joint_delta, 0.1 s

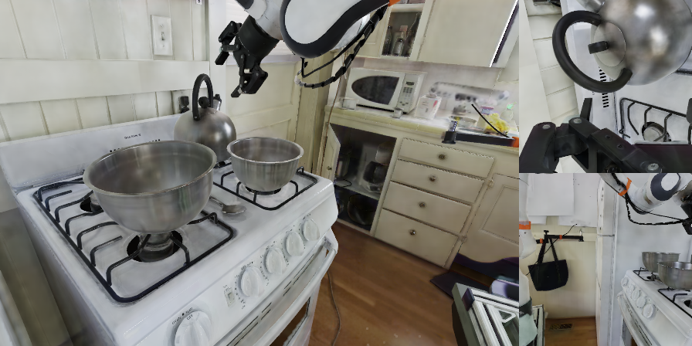R joints -21 7 5 -111 -9 163 -75, 724 -204 257, 68 -22 -69, -62 31 -72, 87. Camera 400 379 330, 33 -84 -42, -92 -38 4

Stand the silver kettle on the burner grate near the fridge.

R469564512566486573348500
